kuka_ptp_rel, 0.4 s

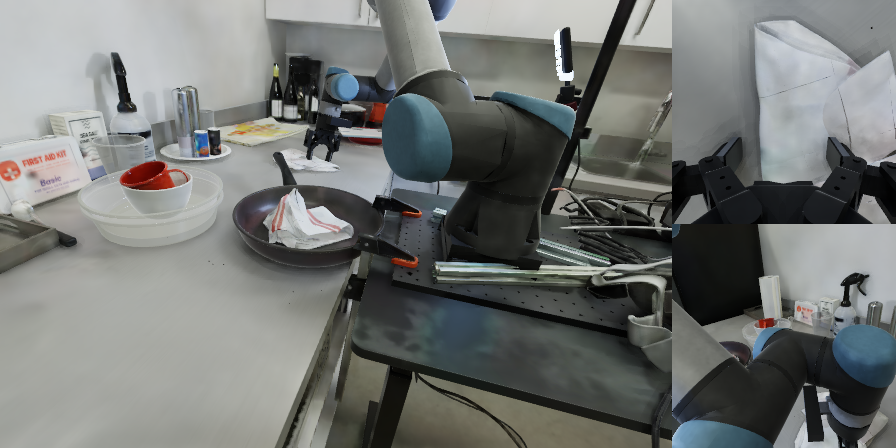R joints -244 -39 80 -127 -80 -205, 471 -552 18, 13 15 -98, 62 76 19, 75. Camera 164 557 351, 17 -87 -46, -97 -24 9

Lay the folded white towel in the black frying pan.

PTP_REL {A1 0.00, A2 -0.02, A3 0.14, A4 -0.09, A5 0.09, A6 0.01}
GRIP(71.4)
